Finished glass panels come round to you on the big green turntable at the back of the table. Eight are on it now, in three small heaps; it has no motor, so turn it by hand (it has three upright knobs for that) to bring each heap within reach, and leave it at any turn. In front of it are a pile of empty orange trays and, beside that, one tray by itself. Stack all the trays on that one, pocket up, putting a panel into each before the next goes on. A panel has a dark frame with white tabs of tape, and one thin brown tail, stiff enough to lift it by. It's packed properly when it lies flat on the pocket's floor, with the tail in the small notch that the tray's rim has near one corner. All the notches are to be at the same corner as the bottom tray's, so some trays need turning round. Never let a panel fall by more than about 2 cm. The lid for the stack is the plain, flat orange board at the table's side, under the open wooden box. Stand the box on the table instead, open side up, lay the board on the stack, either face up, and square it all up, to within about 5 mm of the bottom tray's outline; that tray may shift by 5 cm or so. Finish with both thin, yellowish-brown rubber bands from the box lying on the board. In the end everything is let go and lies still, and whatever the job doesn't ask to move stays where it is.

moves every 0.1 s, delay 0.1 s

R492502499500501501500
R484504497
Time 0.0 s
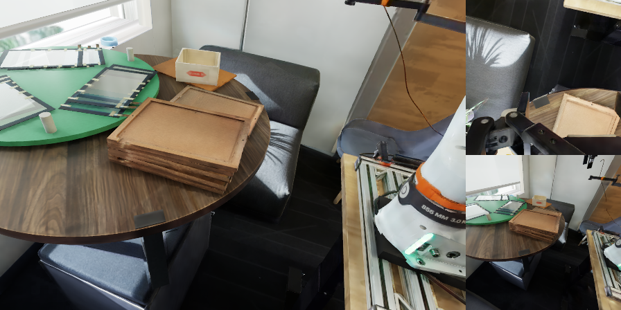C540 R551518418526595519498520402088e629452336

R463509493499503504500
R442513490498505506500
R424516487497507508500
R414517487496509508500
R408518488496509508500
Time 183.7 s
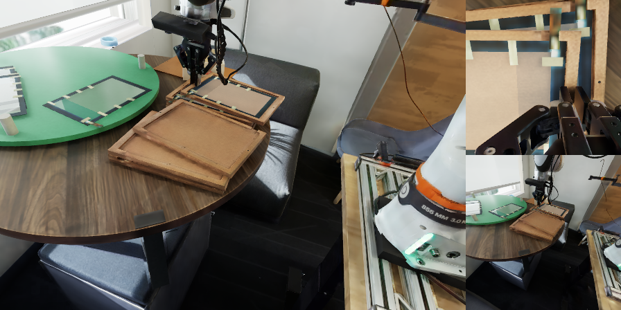C540 R485585430500600500410500544012e572468364

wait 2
R501500498499501500514
R501500498499501500511
R501500498499501500511
R502501498
R504503497
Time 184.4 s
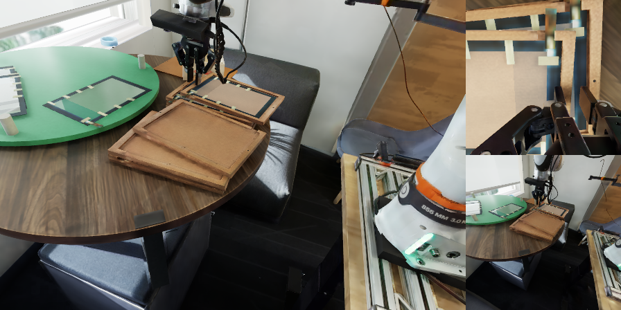C540 R484584430499600501410499544023e572468364

R505504497
R504503498
R503503498
R503502499
R502501499
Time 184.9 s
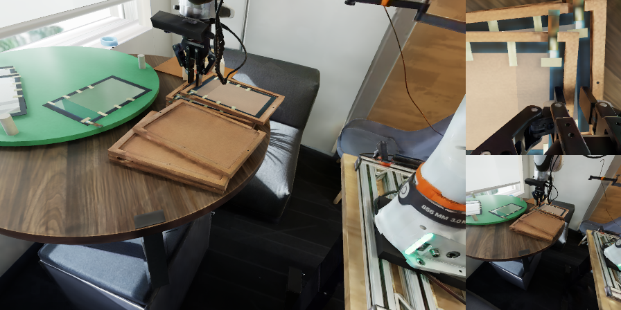C540 R485585430500600500411500545023e572468364

R502500499
R501495499
R501490499
R494487497500499500500
R487484496500497500500
R478486495500494500500
R471489494501492500500
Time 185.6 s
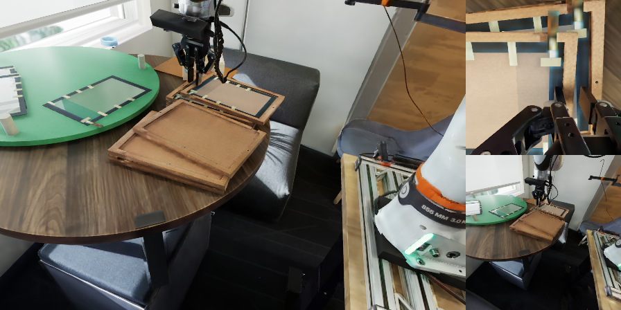C540 R484583429500600499410501544023e571468364

R470495495501492500500
R472500498501492499500
R480502501501494499500
R487502504501495499500
R492501504501497499500
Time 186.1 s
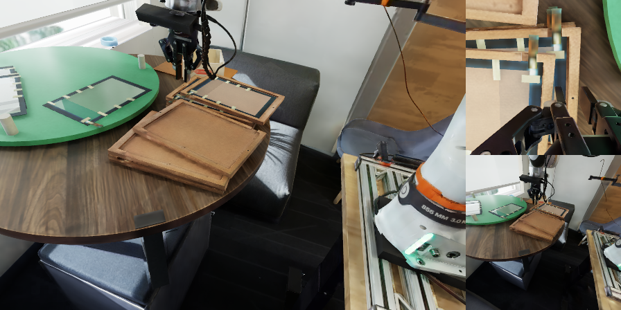C540 R476581427500600499408500539023e569470364

R494499504501497499500
R495498503
R495498503
R496499503
R498500502
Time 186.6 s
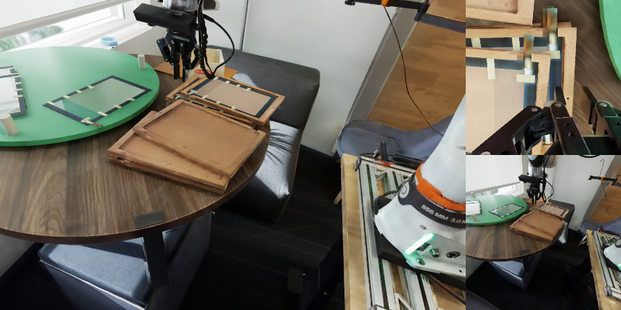C540 R475581427500600499407500537023e568471365

hold
hold
hold
R501504500
R501508500
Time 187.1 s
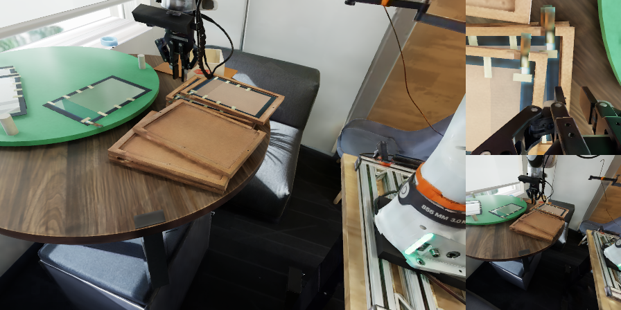C540 R475582428501600499407501536023e567472365

R501511500
R500512501
R500512501
R499511502
R498511502
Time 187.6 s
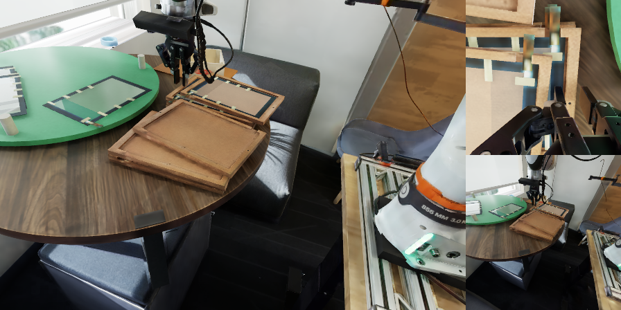C540 R476586427503600498407503536023e566473366

R497510503
R497507503502501503500
R497505502502501502500
R498503502
R498502501
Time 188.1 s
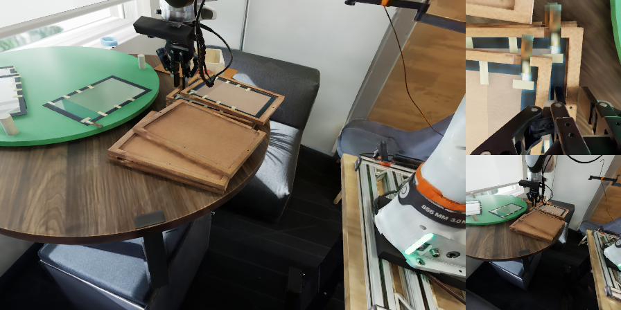C540 R476587427503600499407503536023e565474366

R498502502
R498502502
R499502501
hold
hold
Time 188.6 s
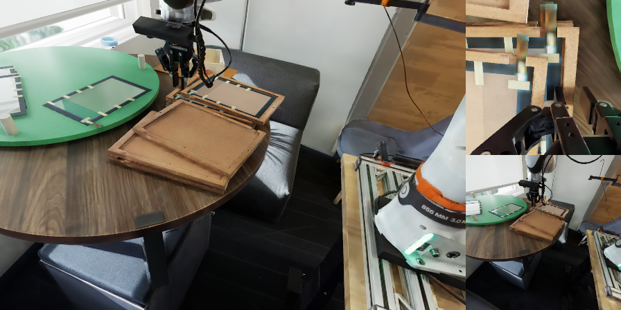C540 R475588428501600500407501536023e565474366

R502500499
R502499499
R502499499
R502499499
R502499499
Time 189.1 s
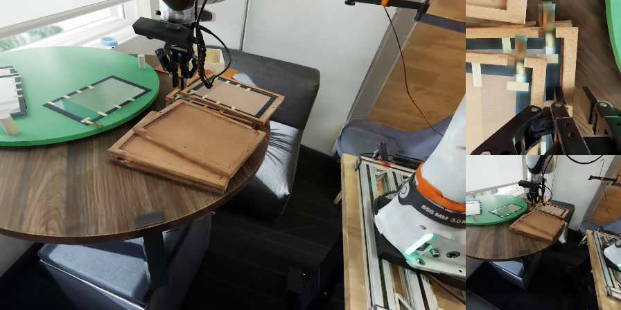C540 R474588428501600500407501537023e565474366

R502499499
R502499499
R502499499
R502499499
R502499499
hold
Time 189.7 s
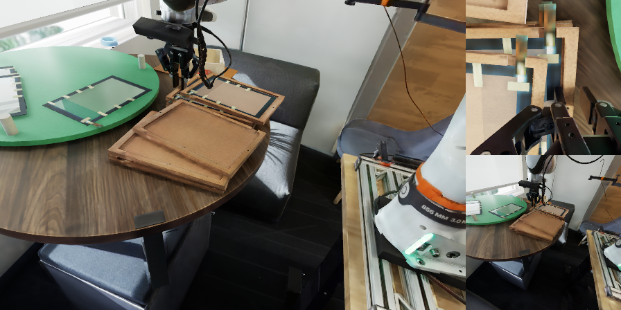C540 R475588428501600501407500537023e565473366

hold
hold
hold
hold
R500499500499499500477
R500499500499499500477
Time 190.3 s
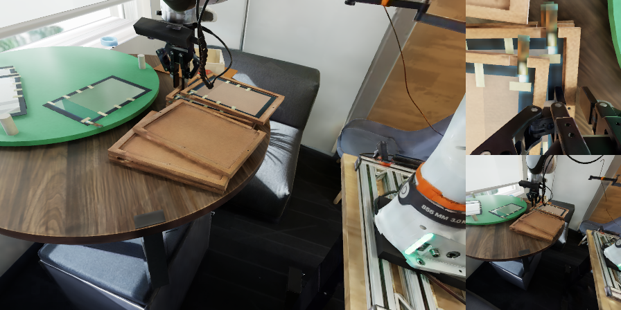C540 R475588428501600500407500537016e566473366

R500499500499499500479
R500500500499499500488
R500500500499499500488
R500500500499499500488
hold
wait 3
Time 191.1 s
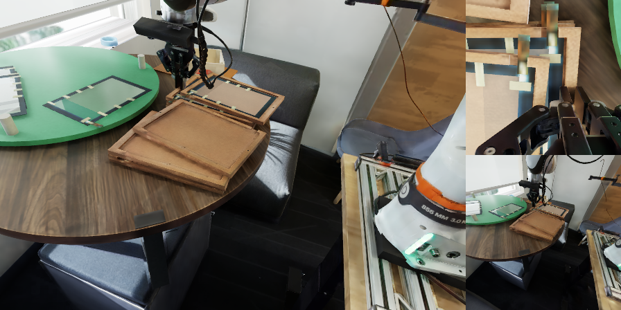C540 R475588428501600500407501536012e566473366

R500497500
R500495500
R500493500
R500491500
R500491499
R499491497
R498491496500499500490
R498491495
R498491495
R498491495
R498491496
R498491496
R498491496
R498491498
R498492499
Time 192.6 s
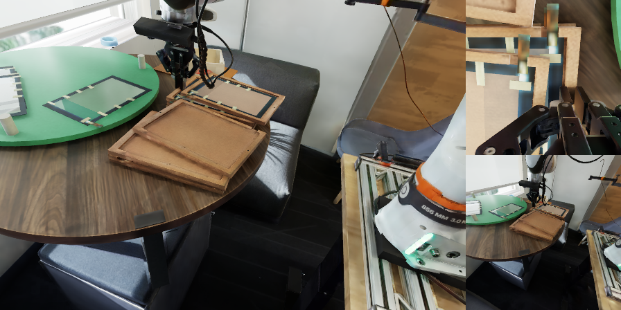C540 R475587426501600500406501534012e566473365

R498494500
R498498500
R497500500
R498502500
R498502500
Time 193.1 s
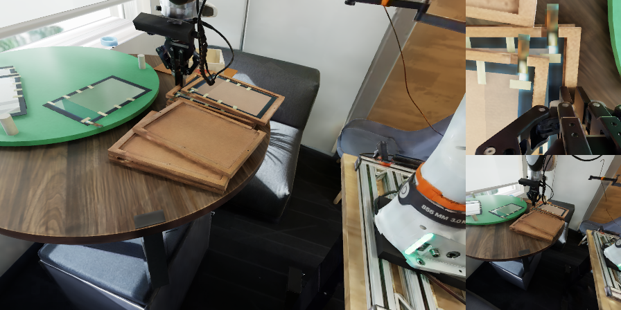C540 R475585426501600500406501534012e566472365

R498503500500500501490
R497504499
R497505499
R497506499
R497507499
R497508499
R497509499
R497510499
R497510499
R497510499
R497510499
R497510499
R497510499
R497509500
R498506500
R498503501
R498500501
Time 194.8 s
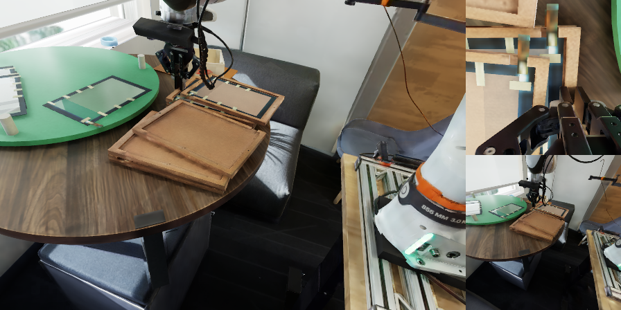C540 R475588426501600500406501534012e566473365

R498500501
R498500501
R498500501500500501514
R498500501500500501510
R498500501500500501510
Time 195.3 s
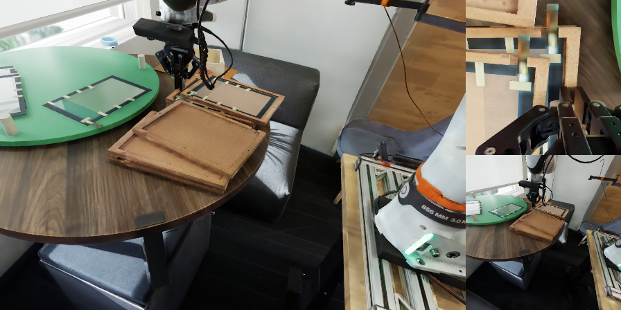C540 R474587426500600500406500534019e566473365

R502500501
R505501501
R505501501
R505501501
R505501501
R505501501
R505501501
R504501500
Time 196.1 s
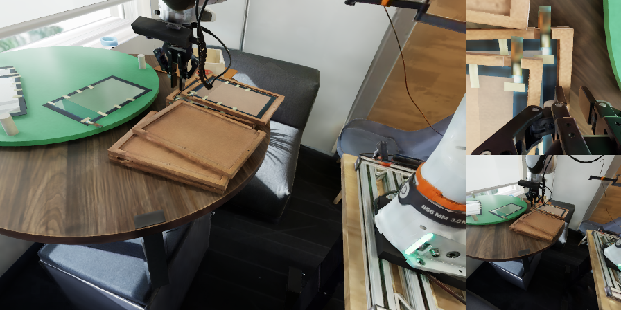C540 R474587426499600500406499534022e566473365

R503495500
R502488500
R505481501500500499500
R508475502500501499500
R518478504500504499500
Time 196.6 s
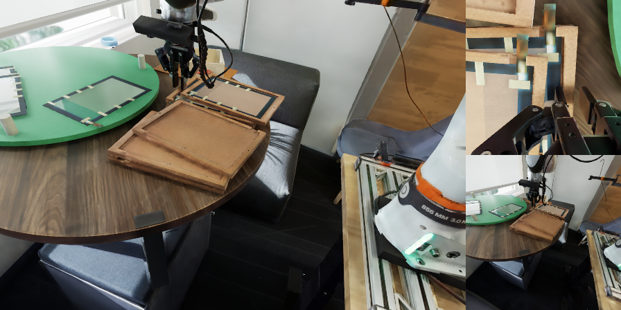C540 R476585426500600499406501535022e568471365

R526484505501506500500
R530492504501507500500
R530496502500507500500
R520497500501505501500
R510497498501504501500
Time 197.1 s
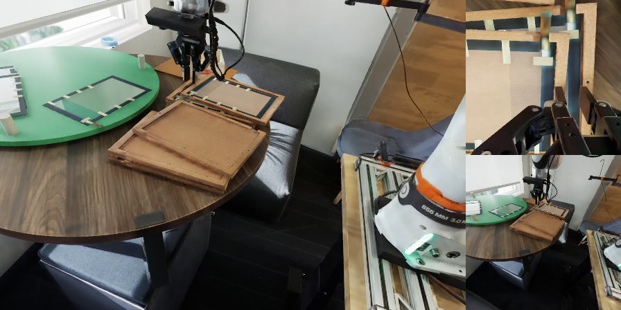C540 R485583429502600498409503541022e571468364

R503496497502503502500
R499497498502502502500
R498497498502501502500
R498497499502501502500
R498497498
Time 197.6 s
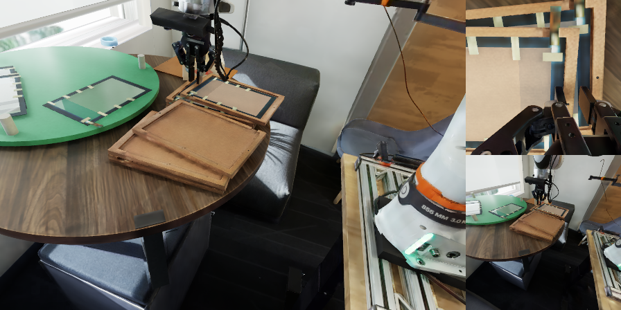C540 R485582429501600499409502542022e572467364

R499497498
R499498498
hold
hold
R501501502
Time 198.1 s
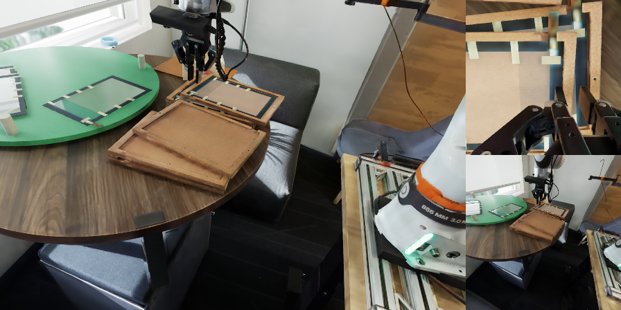C540 R485581428500600500409500542022e573467363

R501501502
R500501502
R500501502
hold
hold
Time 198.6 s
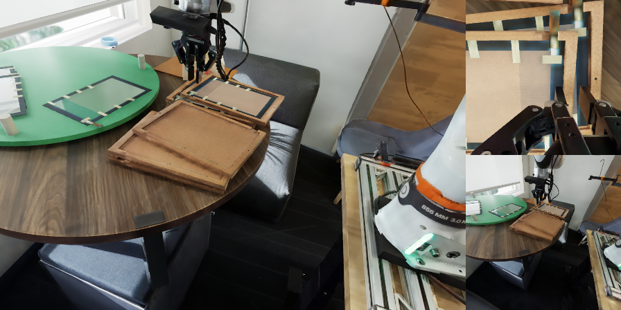C540 R485582428501600500409501542022e573467363

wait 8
R499503501
R499506501
R499507501
R499509501
R499510501
R499509500
R499506500
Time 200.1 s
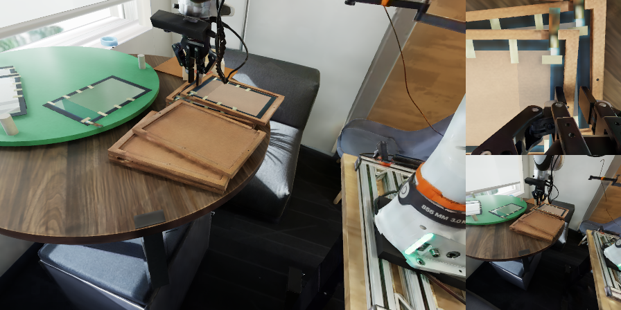C540 R485584428501600500409501542022e572467363

R499504500
hold
hold
hold
R499501499
R500502499
R500502499
R500502499
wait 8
R500501499500500501477
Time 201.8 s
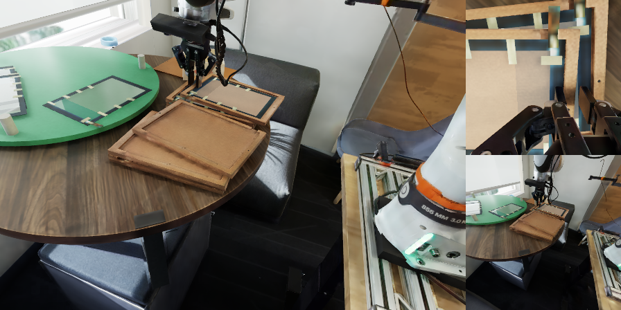C540 R485585429501600500409501542021e572468364

R500501499500500501477
R500500499500500501480
R500500499499500500488
R500500499499500500488
R500500499499500500488
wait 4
R500498499
R500496499
R500494499
R500491499
R496491498
R492491498500499500490
R488491498500498500490
R483491497
R480492497500497500490
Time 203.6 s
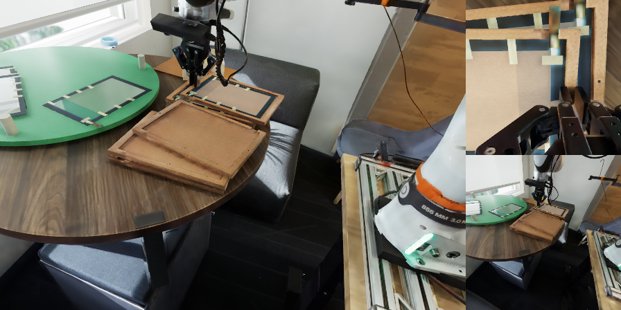C540 R484585428500600500409500541012e571468364

R478492497500496500490
R478492498500496500490
R478492498500496499490
R482492499500497499490
R483492498500496499490
